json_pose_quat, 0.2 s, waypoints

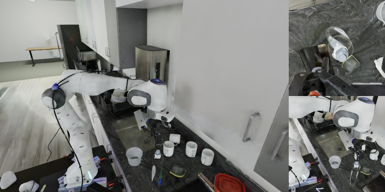R 350 -322 475, 0 1 -100, 26 96 1, 84. Camera -8 -901 1054, 41 81 -42, 89 -46 0
{"arm": {"position": [0.350, -0.322, 0.475], "rotation": [0.000, 0.133, 0.991, 0.007], "gripper": 0.084}}

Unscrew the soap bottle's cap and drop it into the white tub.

{"arm": {"position": [0.357, -0.349, 0.475], "rotation": [0.002, 0.137, 0.991, 0.002]}}
